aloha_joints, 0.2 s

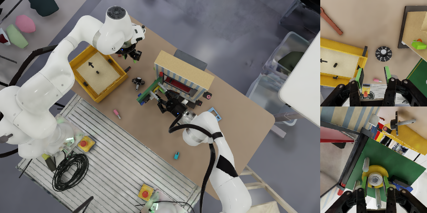R joints -44 50 78 -121 85 145 2, 530 29 190, 10 100 2, -86 9 -50, 33. L joints -55 16 49 -93 -18 98 -16, 586 253 211, -11 -9 -99, 24 -97 6, 46. Camera 361 -111 1267, 11 8 -99, 59 -81 0
[-0.955, 0.287, 0.859, -1.615, -0.314, 1.717, -0.280, 0.57, -0.766, 0.879, 1.353, -2.107, 1.484, 2.529, 0.043, 0.41]

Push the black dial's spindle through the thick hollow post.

[-0.834, 0.455, 0.822, -1.450, -0.435, 1.547, -0.280, 0.56, -0.766, 0.879, 1.353, -2.107, 1.484, 2.529, 0.043, 0.00]
